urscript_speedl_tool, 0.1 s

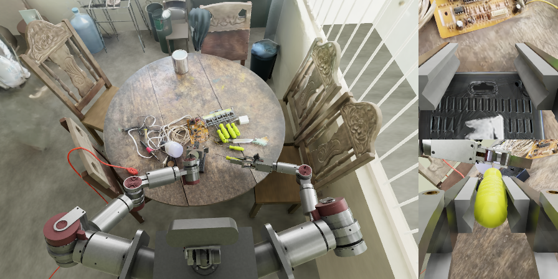R 113 1162 560, -94 20 27, 34 62 71, 21. L -76 1250 685, 6 77 63, 99 0 -10, 49. Camera 1276, -1 86 51, 100 1 0

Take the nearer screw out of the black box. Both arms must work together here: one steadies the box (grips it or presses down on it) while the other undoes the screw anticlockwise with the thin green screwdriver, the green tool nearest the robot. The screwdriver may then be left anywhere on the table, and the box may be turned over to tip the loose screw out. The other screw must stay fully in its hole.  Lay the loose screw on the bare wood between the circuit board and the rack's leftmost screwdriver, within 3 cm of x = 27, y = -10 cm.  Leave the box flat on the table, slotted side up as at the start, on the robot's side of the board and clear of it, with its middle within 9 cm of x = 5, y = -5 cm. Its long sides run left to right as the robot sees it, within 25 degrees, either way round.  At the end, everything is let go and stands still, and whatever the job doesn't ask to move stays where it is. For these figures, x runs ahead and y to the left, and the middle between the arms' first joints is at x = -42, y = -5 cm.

speedl(in_tool([-0.003, -0.048, -0.024, 0.00, -0.04, 0.75]), a=5) # right
rq_move(255) # right
speedl(in_tool([-0.050, 0.028, -0.036, 0.00, 0.00, 0.00]), a=5) # left
rq_move(102) # left
